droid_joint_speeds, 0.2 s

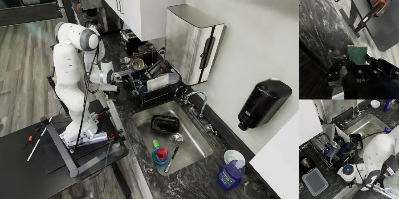R joints 13 12 20 -159 -21 168 -1, 290 228 160, -2 -1 -100, -79 61 0, 65. Camera 8 -813 1172, 37 59 -71, 85 -53 0

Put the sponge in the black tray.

[-0.25, -0.47, 0.40, -0.07, 0.89, -0.33, -0.72, 0.73]
